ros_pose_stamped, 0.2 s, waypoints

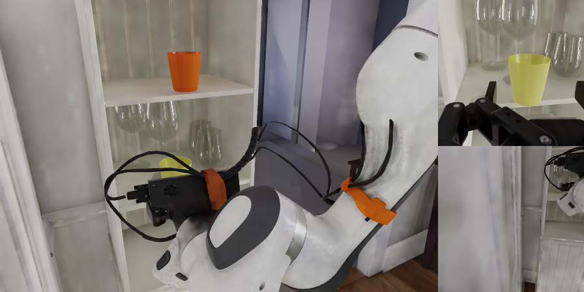R 493 248 333, 92 -39 0, -39 -92 1, 89. Camera 23 559 631, 70 -62 -35, -66 -75 0
pose: {position: {x: 0.4927, y: 0.2476, z: 0.3334}, orientation: {x: 0.692, y: -0.140, z: 0.693, w: 0.145}}
gripper: {position: 0.0886}

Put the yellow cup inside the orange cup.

pose: {position: {x: 0.5212, y: 0.2356, z: 0.3327}, orientation: {x: 0.693, y: -0.140, z: 0.693, w: 0.142}}
